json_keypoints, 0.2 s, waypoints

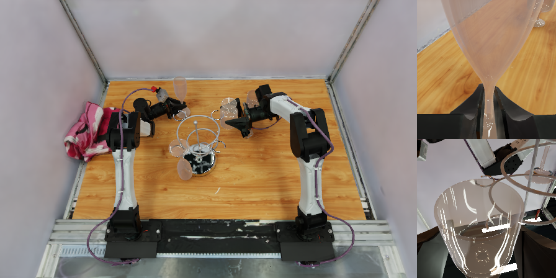R 388 -35 188, -21 97 -10, -98 -21 6, 67. L 546 152 60, 45 -89 7, -89 -45 -1, 9. Camera -177 13 968, 51 2 -86, 0 -100 -2
{"right": {"points": [413.1, -151.5, 199.5, 430.3, -25.9, 184.9, 345.2, -43.8, 190.2]}, "left": {"points": [492.1, 259.4, 51.1, 533.0, 146.0, 59.8, 558.7, 158.9, 60.0]}}

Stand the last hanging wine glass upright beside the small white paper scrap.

{"right": {"points": [413.2, -151.1, 197.4, 410.0, -29.7, 184.0, 365.2, -39.2, 186.7]}, "left": {"points": [489.2, 255.2, 41.9, 536.1, 144.6, 50.1, 553.8, 153.9, 49.7]}}
